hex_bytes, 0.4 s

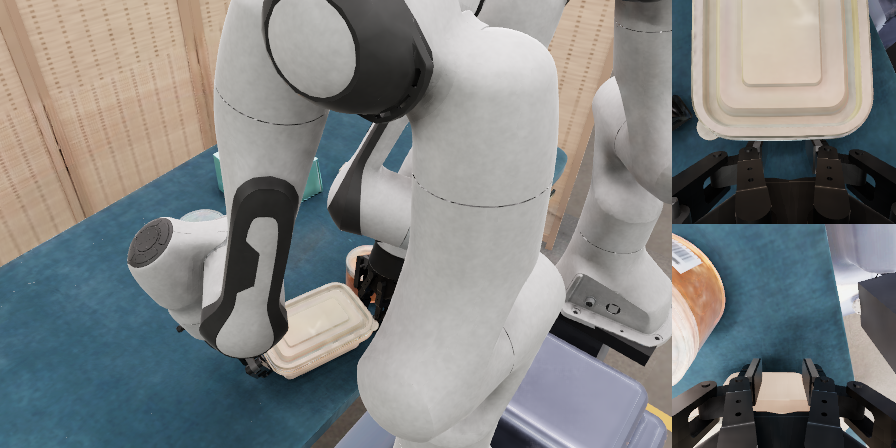R 56 779 649, -29 94 -16, 50 1 -87, 34. L -125 778 558, 29 94 17, 49 0 -87, 34. Camera 820, 0 66 75, 100 0 0

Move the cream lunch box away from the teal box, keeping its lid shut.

8E57FF6DD8008008009847688016FA8008008009A8
